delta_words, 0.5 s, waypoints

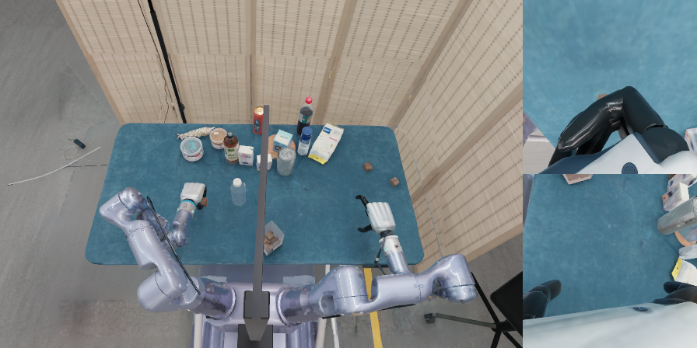R 378 1074 447, -52 79 33, -8 -43 90, 102, tips -16 72 136, -21 161 137, -27 79 86, -39 82 70, -56 79 65. L -218 1190 545, 32 95 -2, 13 -2 99, 32, tips 9 97 113, 28 126 139, 30 80 88, 41 82 68, 57 79 64. Camera 1289, 2 87 50, 100 -2 0

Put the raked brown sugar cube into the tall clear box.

L right 136 up 42 near 69 tipaway 2 cw 33 tipleft 1 close 32i500500500
